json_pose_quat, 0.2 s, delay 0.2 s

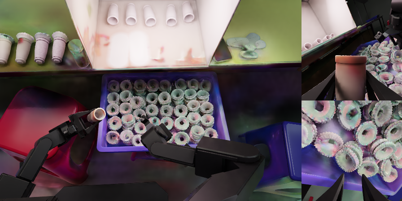R 348 -267 -145, 24 -32 -91, 51 -76 40, 30. L 425 4 -60, 44 -89 12, -79 -45 -42, 47. Camera 107 -176 750, 42 -5 -91, -5 -100 3
{"right": {"position": [0.348, -0.267, -0.145], "rotation": [0.194, 0.936, 0.285, 0.072], "gripper": 0.030}, "left": {"position": [0.425, 0.004, -0.060], "rotation": [0.246, 0.473, -0.463, 0.708], "gripper": 0.047}}

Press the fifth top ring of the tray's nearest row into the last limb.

{"right": {"position": [0.352, -0.271, -0.156], "rotation": [0.193, 0.936, 0.286, 0.068]}, "left": {"gripper": 0.003}}
